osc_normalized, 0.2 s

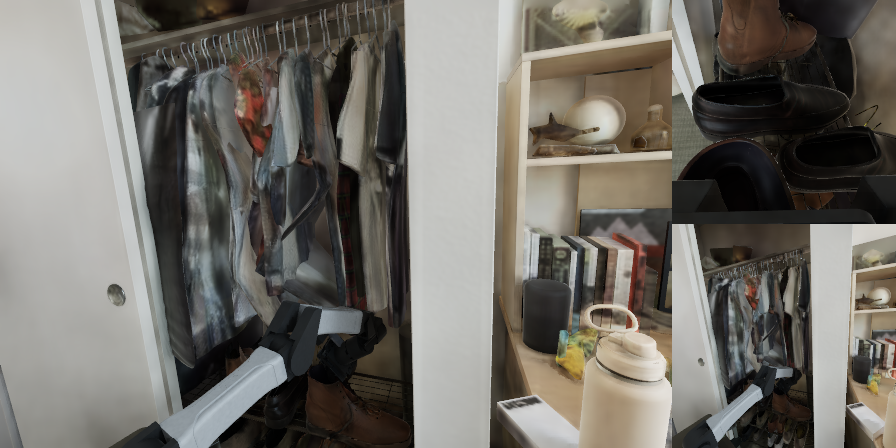R 554 100 -109, 5 80 -60, 96 12 24, 33. Camera -111 -440 492, 79 59 -18, 59 -80 -6

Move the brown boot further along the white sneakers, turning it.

[0.007, -0.008, 0.002, -0.021, 0.002, -0.012, 1.00]
